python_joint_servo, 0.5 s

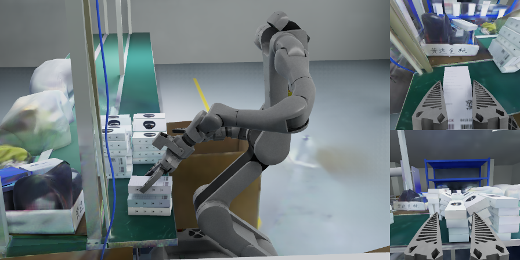R joints -129 5 -6 -99 -6 33 -5, 418 -175 135, 100 -2 -4, -2 -100 -3, 100. L joints 83 67 19 -117 -86 38 32, 564 283 114, 67 -12 -74, -13 -99 3, 93. Camera 540 1843 896, -10 -93 -34, -99 11 0
right.servo_j([-2.253, 0.081, -0.101, -1.737, -0.109, 0.569, -0.090])
right.gripper.move(0.100)
left.servo_j([1.456, 1.171, 0.325, -2.048, -1.508, 0.661, 0.558])
left.gripper.move(0.093)

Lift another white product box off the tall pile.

right.servo_j([-2.232, 0.062, -0.118, -1.701, -0.140, 0.593, -0.149])
right.gripper.move(0.101)
left.servo_j([1.441, 1.162, 0.346, -2.034, -1.477, 0.669, 0.559])
left.gripper.move(0.053)
